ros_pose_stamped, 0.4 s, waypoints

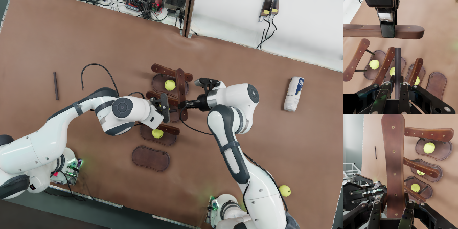R 474 -96 416, -23 60 -77, 27 -72 -64, 41. L 421 2 377, 11 -30 -95, -93 -37 1, 14. Camera 367 -64 1436, 6 1 -100, 28 -96 1
right_pose: {position: {x: 0.4743, y: -0.0963, z: 0.4155}, orientation: {x: -0.924, y: -0.170, z: 0.064, w: 0.336}}
right_gripper: {position: 0.0409}
left_pose: {position: {x: 0.4210, y: 0.0022, z: 0.3767}, orientation: {x: 0.818, y: -0.552, z: 0.132, w: 0.094}}
left_gripper: {position: 0.0138}

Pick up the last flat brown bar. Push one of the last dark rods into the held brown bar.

right_pose: {position: {x: 0.4749, y: -0.0965, z: 0.4155}, orientation: {x: -0.924, y: -0.170, z: 0.062, w: 0.337}}
right_gripper: {position: 0.0006}
left_pose: {position: {x: 0.4253, y: -0.0055, z: 0.3797}, orientation: {x: 0.818, y: -0.551, z: 0.134, w: 0.097}}
left_gripper: {position: 0.0004}
